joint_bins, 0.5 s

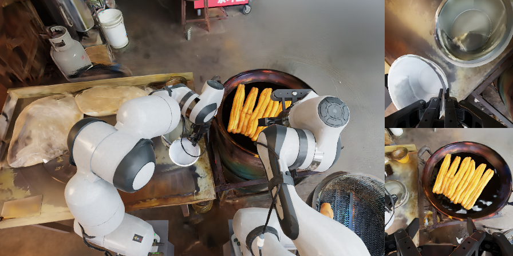R joints -5 -63 -6 -160 0 124 -9, 348 -304 448, 48 1 -88, 0 -100 -2, 90. L joints -19 11 -16 -123 8 116 -84, 401 -5 195, -20 24 -95, 67 -68 -31, 7. Camera -95 -13 1162, 52 2 -86, -1 -100 -2

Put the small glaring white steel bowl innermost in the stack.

128 128 128 128 128 128 128 255 133 138 129 147 145 125 164 0
